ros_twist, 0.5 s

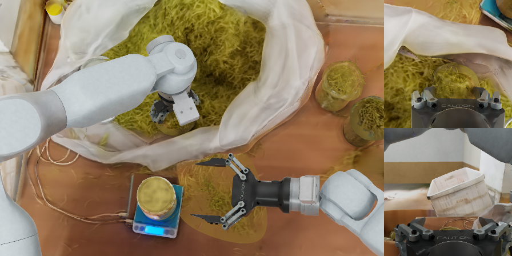R 318 -11 231, 1 98 -21, 100 0 1, 101. L 527 52 42, 0 0 -100, -50 87 0, 73. Camera 133 -27 1250, 29 3 -96, 10 -100 0

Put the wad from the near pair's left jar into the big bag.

right_twist: {linear: {x: -0.001, y: 0.001, z: -0.002}, angular: {x: -0.01, y: -0.35, z: 0.08}}
right_gripper: {position: 0.101}
left_twist: {linear: {x: -0.001, y: -0.001, z: 0.000}, angular: {x: 0.00, y: 0.00, z: 0.00}}
left_gripper: {position: 0.096}
